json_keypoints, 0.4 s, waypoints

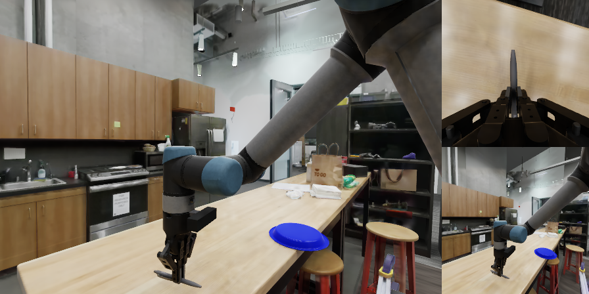R 543 133 62, -1 0 -100, -23 97 1, 7. Camera 162 468 386, 61 -79 -4, -79 -61 2
{"arm": {"points": [544.2, 132.0, 182.0, 545.8, 119.6, 61.9, 539.7, 145.6, 62.1]}}

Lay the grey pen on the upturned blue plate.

{"arm": {"points": [559.1, 53.5, 247.1, 562.9, 44.6, 127.1, 554.4, 63.0, 127.2]}}
